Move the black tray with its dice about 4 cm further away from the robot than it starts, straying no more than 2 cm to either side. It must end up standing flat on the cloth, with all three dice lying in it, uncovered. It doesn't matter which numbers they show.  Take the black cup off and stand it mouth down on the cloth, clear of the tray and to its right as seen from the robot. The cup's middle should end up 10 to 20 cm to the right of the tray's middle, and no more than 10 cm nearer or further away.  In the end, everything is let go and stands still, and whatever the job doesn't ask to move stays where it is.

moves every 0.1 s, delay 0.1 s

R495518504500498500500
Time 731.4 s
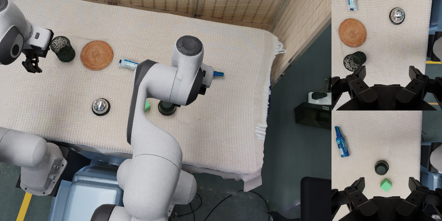C574 R515763342498600497475497403085e487676230 L389762373501600499479499402085e365677258

R491537507501497500500
R484564512501495499500
R478585513500493499500
R474597513499492500500
R473602513499492500500
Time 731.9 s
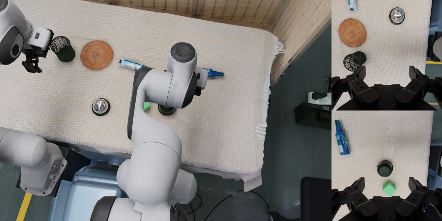C574 R512778347500600500479500402085e488674237 L389762373501600499479499402085e365677258

R477594511499494501500
R480586510499495501500
R485569508498497501500
R488555506
R491537504
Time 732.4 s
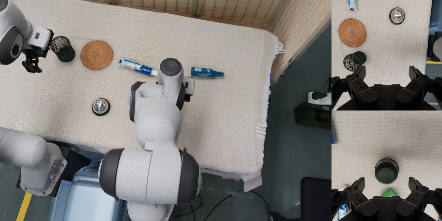C574 R505809350501600500487500401085e493669263 L389762373501600499479499402085e365677258

R494524504
R495512504
R496505504
R496502503
R496502502
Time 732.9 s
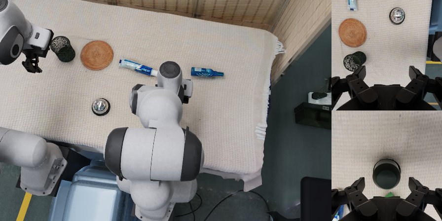C574 R505816351500600499488499401085e495669273 L389762373501600499479499402085e365677258

R495502501
R496502501
R496502500
R498502500
hold
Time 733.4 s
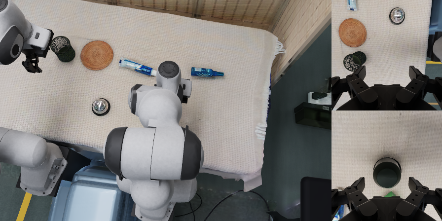C574 R504817351500600499487499401085e495670274 L389762373501600499479499402085e365677258

hold
hold
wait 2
R500507501
R499515501
R499526500
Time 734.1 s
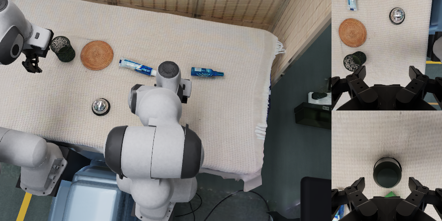C574 R504817351500600499487500401085e495670276 L389762373501600499479499402085e365677258

R499535499
R499538498
R499538498
R500530498
R501523500
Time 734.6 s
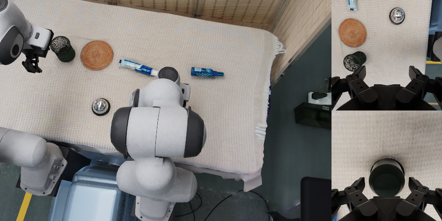C574 R503828351500600500486500401085e497672287 L389762373501600499479499402085e365677258

R502513501
R503507502
R504502502
R504500501
R504499501501498499460
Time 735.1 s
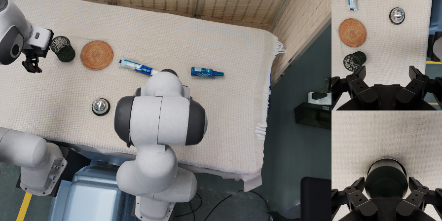C574 R502833351499600499486499401085e498675294 L389762373501600499479499402085e365677258

R504499500501498499460
R504499501500499499460
R504499502500499500460
R504499508500500500460
R505499515500500500460
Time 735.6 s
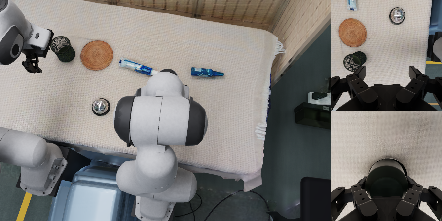C574 R503832352500600500488500401070e498675294 L389762373501600499479499402085e365677258

R505500521499500500460
R506501523
R505502521
R505502518
R504502511
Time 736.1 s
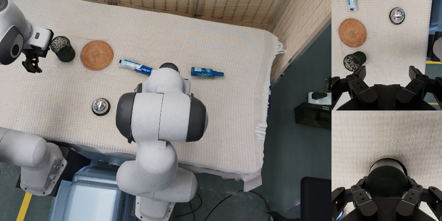C574 R504832359500600501487501401070e499676296 L389762373501600499479499402085e365677258

R503502505
R502501501
R502500499
R502493497
R502486495
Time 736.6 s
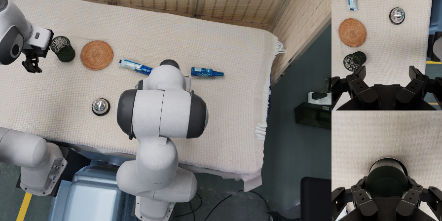C574 R504833361500600501487501401070e499677298 L389762373501600499479499402085e365677258

R501478496
R501469496
R501469496
R500471496
R499479495
